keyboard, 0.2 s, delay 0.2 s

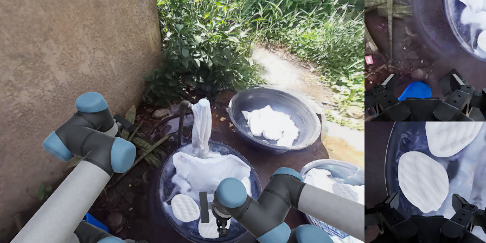R 118 763 166, 0 100 0, -1 0 100, 85. L -270 609 354, 0 100 -4, 79 -2 -61, 85. Camera 1026, -2 75 66, 100 3 0

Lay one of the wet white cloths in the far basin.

R> a1 f4 s1 x37
